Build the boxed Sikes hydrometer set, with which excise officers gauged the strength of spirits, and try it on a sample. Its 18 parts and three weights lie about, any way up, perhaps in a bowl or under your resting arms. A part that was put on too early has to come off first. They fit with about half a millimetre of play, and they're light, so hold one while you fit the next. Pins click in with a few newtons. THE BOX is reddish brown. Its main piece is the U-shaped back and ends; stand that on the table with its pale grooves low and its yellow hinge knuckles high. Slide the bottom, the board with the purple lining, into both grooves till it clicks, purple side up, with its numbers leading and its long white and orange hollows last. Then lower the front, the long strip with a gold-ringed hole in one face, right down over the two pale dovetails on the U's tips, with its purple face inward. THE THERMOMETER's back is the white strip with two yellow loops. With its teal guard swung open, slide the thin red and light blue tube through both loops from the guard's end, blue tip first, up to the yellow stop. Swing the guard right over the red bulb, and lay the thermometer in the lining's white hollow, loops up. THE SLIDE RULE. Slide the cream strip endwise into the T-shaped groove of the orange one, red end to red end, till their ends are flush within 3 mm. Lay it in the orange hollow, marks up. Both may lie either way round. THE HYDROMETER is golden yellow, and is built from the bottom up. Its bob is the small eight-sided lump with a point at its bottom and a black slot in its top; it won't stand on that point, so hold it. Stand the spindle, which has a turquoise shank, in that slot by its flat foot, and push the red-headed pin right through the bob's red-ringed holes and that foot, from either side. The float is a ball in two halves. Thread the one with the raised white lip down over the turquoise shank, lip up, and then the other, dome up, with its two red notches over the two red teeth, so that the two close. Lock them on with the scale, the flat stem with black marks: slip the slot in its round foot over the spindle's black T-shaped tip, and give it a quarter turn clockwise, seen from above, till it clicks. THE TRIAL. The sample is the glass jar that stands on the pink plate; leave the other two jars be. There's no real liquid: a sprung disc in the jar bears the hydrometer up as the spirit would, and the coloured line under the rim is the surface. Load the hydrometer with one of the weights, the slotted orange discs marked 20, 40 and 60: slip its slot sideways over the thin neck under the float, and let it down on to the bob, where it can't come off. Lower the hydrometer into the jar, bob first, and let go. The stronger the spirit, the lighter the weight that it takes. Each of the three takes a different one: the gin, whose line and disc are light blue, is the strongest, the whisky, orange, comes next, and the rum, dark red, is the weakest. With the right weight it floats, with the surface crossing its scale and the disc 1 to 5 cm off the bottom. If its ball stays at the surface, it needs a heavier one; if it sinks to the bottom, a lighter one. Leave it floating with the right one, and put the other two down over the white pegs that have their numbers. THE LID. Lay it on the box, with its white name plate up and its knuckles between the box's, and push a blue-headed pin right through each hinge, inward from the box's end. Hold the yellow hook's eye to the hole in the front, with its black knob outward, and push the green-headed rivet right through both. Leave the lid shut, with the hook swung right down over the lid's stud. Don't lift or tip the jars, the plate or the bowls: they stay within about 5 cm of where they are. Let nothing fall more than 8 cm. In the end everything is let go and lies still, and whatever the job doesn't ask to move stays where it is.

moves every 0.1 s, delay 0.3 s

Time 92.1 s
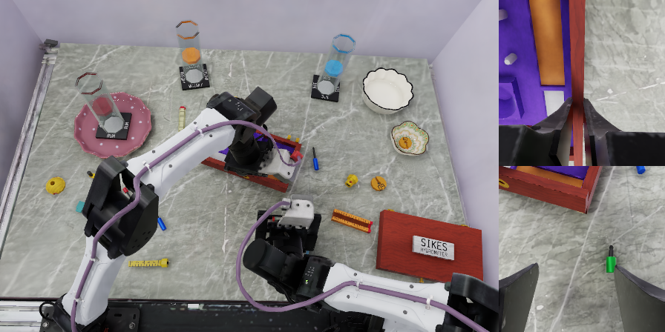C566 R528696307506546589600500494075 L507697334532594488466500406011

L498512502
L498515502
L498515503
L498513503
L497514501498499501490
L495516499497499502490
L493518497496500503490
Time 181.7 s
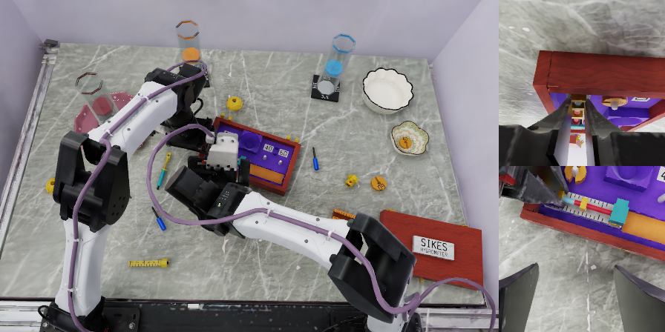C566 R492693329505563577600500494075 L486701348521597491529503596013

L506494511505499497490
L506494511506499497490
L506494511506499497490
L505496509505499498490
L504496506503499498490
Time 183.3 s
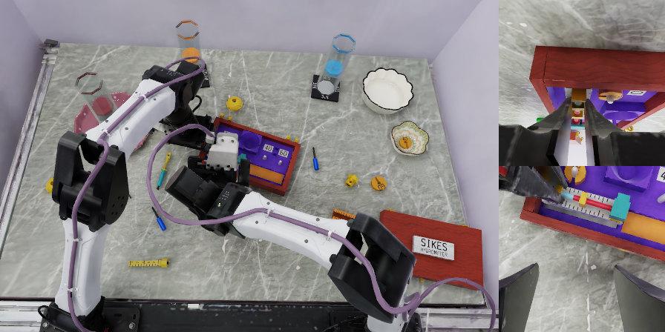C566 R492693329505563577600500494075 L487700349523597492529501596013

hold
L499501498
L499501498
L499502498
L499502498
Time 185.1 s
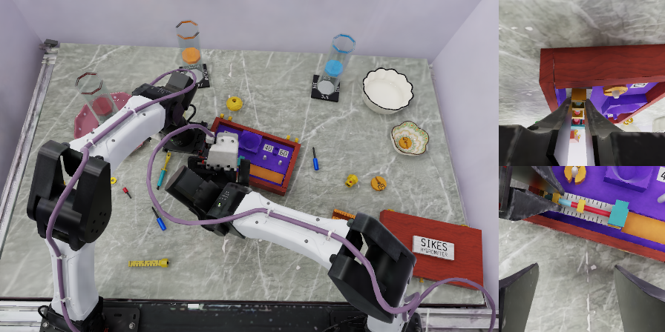C566 R492693329505563577600500494075 L486701347528596504526488596013

L496506504501499501490
L495506502
L493506500
L493507499
L492507497
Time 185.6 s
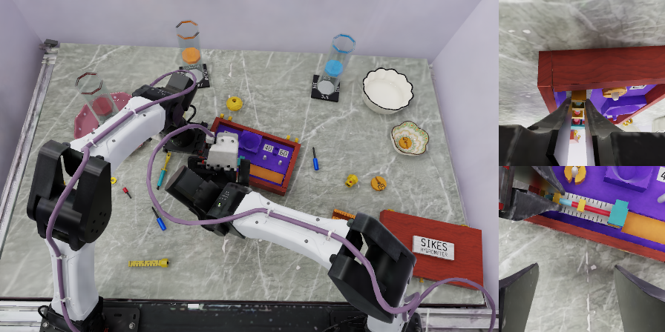C566 R492693329505563577600500494075 L486701348528596505526487596013

L493507498
L493507498
L494507499
L493507499
L493507499496500503490
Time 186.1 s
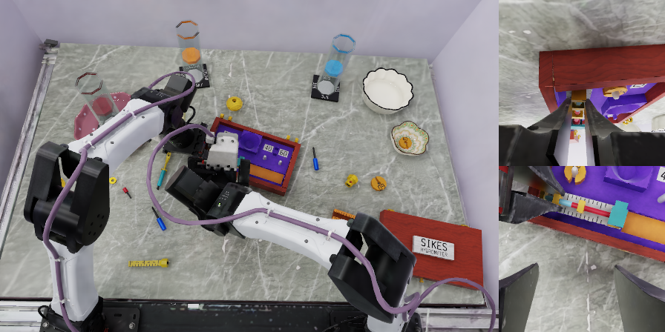C566 R492693329505563577600500494075 L486701347529595507526485596013

L493507499495500504490
L494507500493500504490
L495507502491501504490
L496510504490501505490
L495512502488501505490
L494513498488501505490
L494512496489501505490
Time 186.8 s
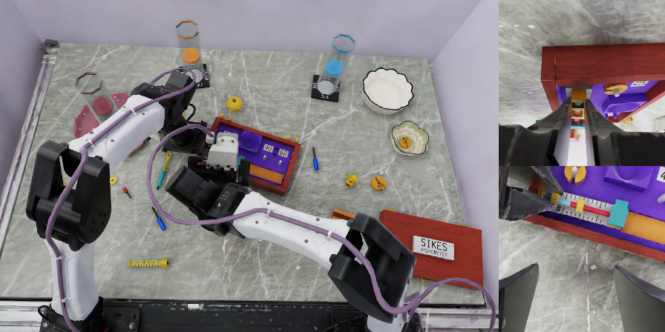C566 R492693329505563577600500494075 L486700348527596503526490596013

L495511495491502505490
L497511495494502505490
L498511496496502506490
L498512496497502506490
L498512498497502507490
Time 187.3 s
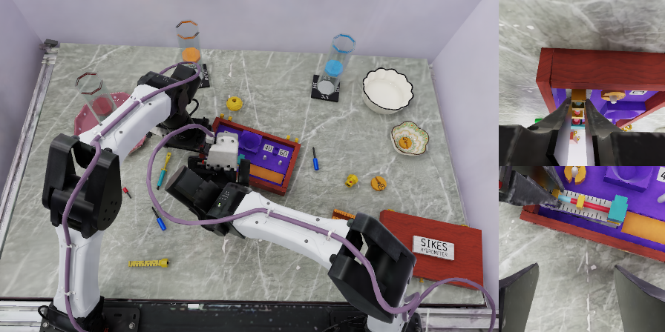C566 R492693329505563577600500494075 L486700348524597495526499597013

L498511499498501507490
L499511499498501506490
L499511499498501505490
L500510500498501504490
L502510501499501504490
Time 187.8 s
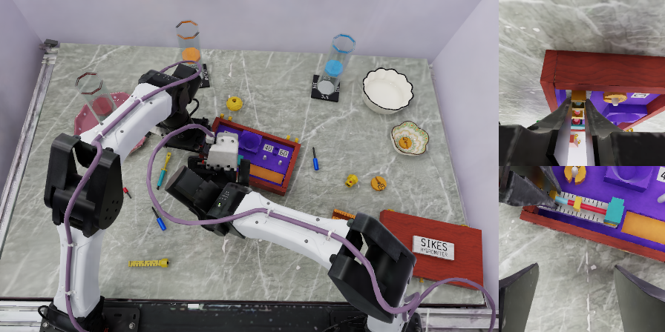C566 R492693329505563577600500494075 L485701348521598494526500597013

L503509501499501503490
L504507501
L504507502
L503507502
L502507500
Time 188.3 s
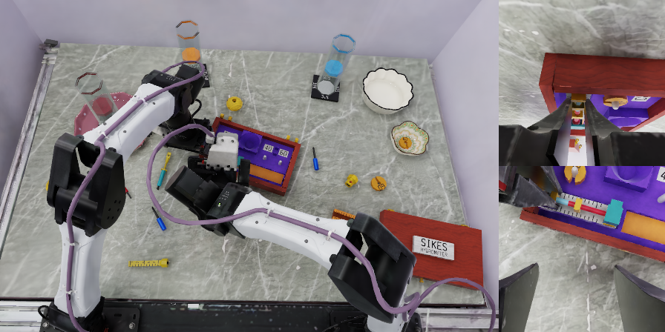C566 R492693329505563577600500494075 L485701348519598495527500596013

L502507499
L502507499
L502507499
L502506499
L501506499
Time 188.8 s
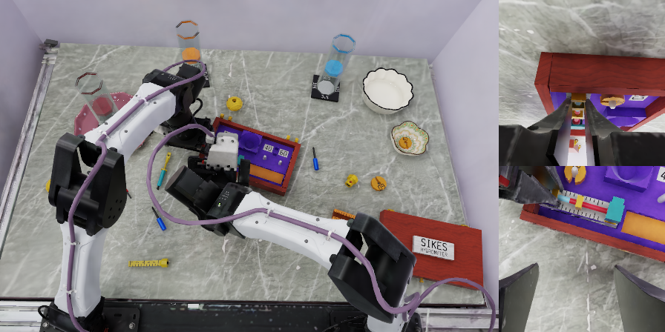C566 R492693329505563577600500494075 L486701349518598495527500596013

L500506498
L500506498
L500506498
L501504498500500500490
L502503498
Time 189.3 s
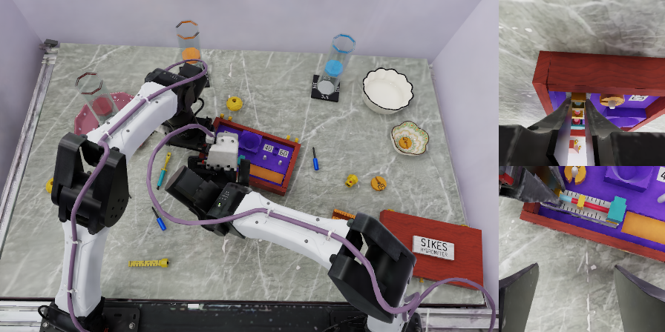C566 R492693329505563577600500494075 L486701349518598494527501596013

L501501498501501499490
L501500498
L501500498
hold
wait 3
L500499499
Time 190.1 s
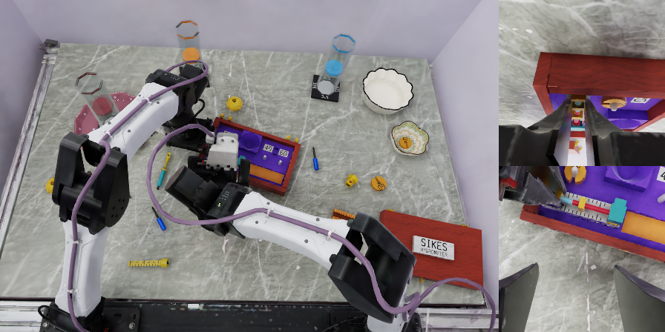C566 R492693329505563577600500494075 L486702349518598494527501596013

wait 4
L498500499
L497500500501500499490
L497500500
L497500500
L497501500
L497501500
L497502501
L497502500
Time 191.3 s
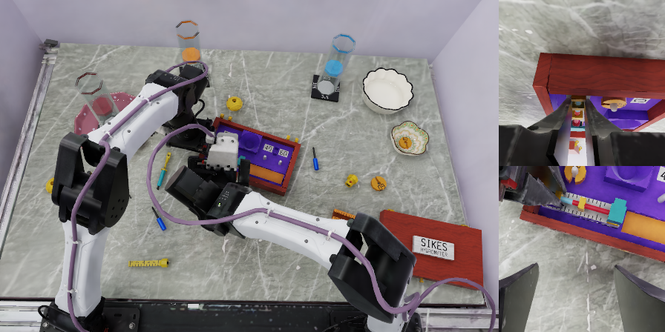C566 R492693329505563577600500494075 L486702348518598494527501596013

L497502500
L497502500
L497502500
L497502500
L497502500
L497502500
L497502500
L497502500
L496502501500500501490
L495501501501499502490
L497500501
L500499501501500503490
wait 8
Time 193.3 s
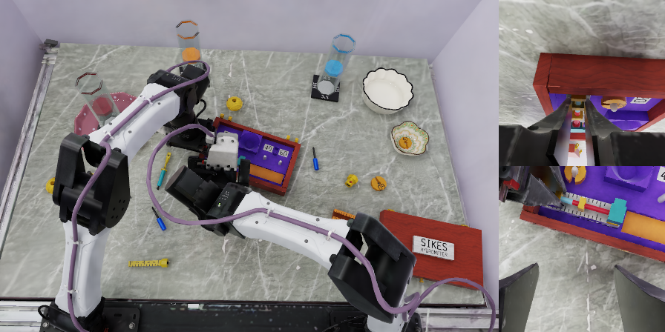C566 R492693329505563577600500494075 L486702349516599495527501596013

hold
L500500501
L501500501
L501501500
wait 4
L499500501500500498490
L498499502500500497490
L497499502500500496490
L496499502499500496490
L494500503500499497490
L493500502
L493501502
L491501502500500498490
L491501502
L491501501
L491501501
L491501502
L493501501500500500490
L494502500
L494502500500501502490
L495502500501501503490
L495503500501501504490
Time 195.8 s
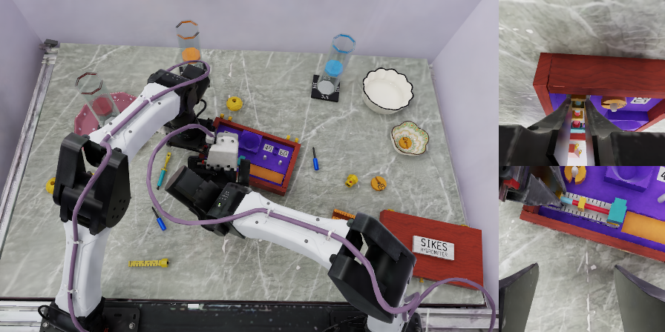C566 R492693329505563577600500494075 L486702349516599495527501596013

L495503501501501505490
L493504501502500506490
L492504502502500507490
L492504502502500507490
L492504502502500506490
L494503502502500505490
L496503501501500504490
L498502501501500504490
L500501500501500503490
L500501500501500503490
L500501500502500503490
L499501500501500503490
L499501500501500503490
L500501500502501503490
L499500500502502503490
L498499501502502503490
L496499501502502503490
L496499501502502503490
L496499501502502503490
L496499501502502503490
L496499501502502503490
L496499501502502503490
L496499501502502503490
L496499501502502503490
L497500501502501503490
L498500501502501503490
L500500500502501503490
L500500500502501503490
L500500500502502503490
L500500500502502502490
L500500500502501502490
